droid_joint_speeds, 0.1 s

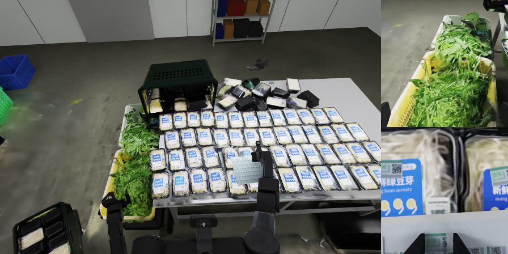R joints -46 25 3 -34 -17 19 58, 610 -430 101, 42 1 -91, 1 -100 -1, 24. L joints -17 -23 29 108 30 -5 -32, 355 468 212, 92 21 -34, 22 -98 -1, 99. Camera -55 36 1335, 62 -1 -79, -3 -100 -2

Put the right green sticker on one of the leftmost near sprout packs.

[0.11, -0.01, -0.07, -0.37, -0.07, -0.08, 0.34, 0.79, 0.00, 0.00, 0.00, 0.00, 0.00, 0.00, 0.00, 0.01]
